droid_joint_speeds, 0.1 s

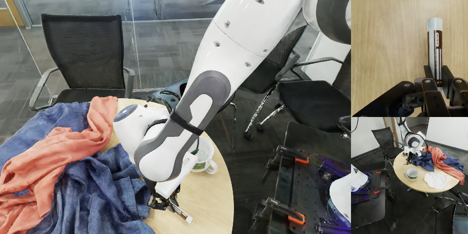R joints 5 45 13 -110 3 132 24, 472 194 44, -41 9 -91, 21 98 0, 15. Camera 349 462 723, 29 -65 -71, -91 -42 1

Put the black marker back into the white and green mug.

[-0.01, -0.63, -0.01, -0.40, 0.01, 0.06, 0.02, 0.99]
